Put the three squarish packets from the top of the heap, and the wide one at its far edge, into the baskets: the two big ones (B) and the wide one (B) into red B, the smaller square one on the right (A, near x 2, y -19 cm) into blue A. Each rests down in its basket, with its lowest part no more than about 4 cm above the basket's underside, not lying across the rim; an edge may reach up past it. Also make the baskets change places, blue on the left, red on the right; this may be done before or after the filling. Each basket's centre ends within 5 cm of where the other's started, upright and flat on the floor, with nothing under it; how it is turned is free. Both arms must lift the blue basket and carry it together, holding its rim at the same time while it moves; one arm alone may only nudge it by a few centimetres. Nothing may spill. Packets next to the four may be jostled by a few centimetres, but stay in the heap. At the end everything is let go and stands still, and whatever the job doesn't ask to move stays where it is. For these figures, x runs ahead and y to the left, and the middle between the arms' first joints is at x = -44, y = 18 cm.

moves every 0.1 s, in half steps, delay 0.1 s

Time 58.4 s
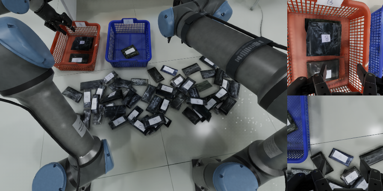C566 R543639383495599513600505501068 L381649416542591509591458500062

R601460402510500495511 L351494491497502475508
R601462402512502496506 L351494491497502475500
R601462402512502496511 L370510492498502478506
R600462404512502498506 L389528493499502480500
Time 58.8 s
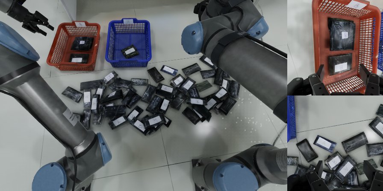C566 R559634368497598519600503500076 L358649415553584507584446500068

R593466412510500497510 L439546496500502489500
R584470417510500497505 L473550498
R560478440508500497506 L501536498
R545484456 L500516500
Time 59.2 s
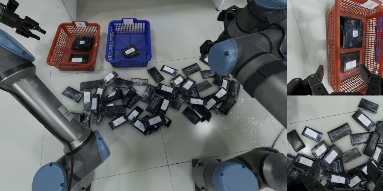C566 R575628352499597525600501500087 L351656414557582507582443500070

R521492480
R511496489
hold
hold
